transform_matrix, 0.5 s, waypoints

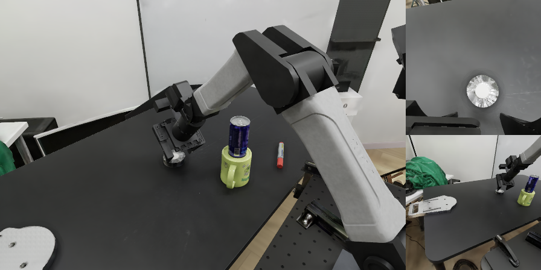R 539 -101 58, 62 -12 -77, -19 -98 -1, 74. Camera 72 304 540, 56 -62 -55, -74 -67 0
matrix: 0.756 -0.195 0.625 0.539 -0.154 -0.981 -0.120 -0.101 0.636 -0.005 -0.772 0.058; gripper: 0.074

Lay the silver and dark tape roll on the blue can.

matrix: 0.754 -0.203 0.625 0.561 -0.157 -0.979 -0.129 -0.114 0.638 -0.001 -0.770 0.023
